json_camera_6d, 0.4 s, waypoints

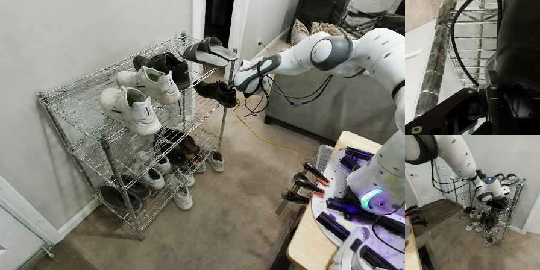R 147 -285 1325, -48 18 86, -67 56 -49, 11. Camera 661, 4 -71 -70
{"arm": {"position": [0.147, -0.285, 1.325], "rotation": [0.565, 0.812, 0.145, -0.675, 0.556, -0.485], "gripper": 0.011}}

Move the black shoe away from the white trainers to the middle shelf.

{"arm": {"position": [0.133, -0.277, 1.341], "rotation": [0.582, 0.800, 0.144, -0.665, 0.570, -0.482], "gripper": 0.000}}
